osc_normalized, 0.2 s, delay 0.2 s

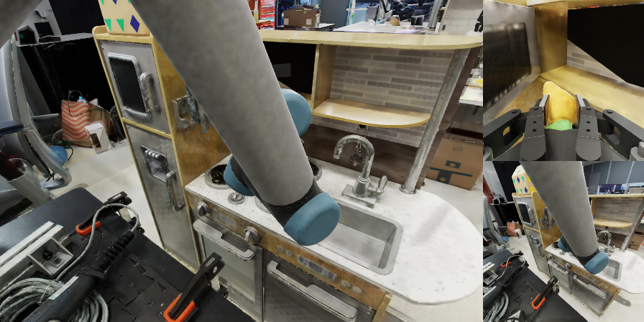R 732 77 291, 66 72 -22, 74 -68 -1, 32. Camera 212 -320 516, 63 56 -54, 64 -77 -4

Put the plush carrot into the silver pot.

[0.063, -0.087, -0.094, -0.084, 0.096, -0.081, 1.00]
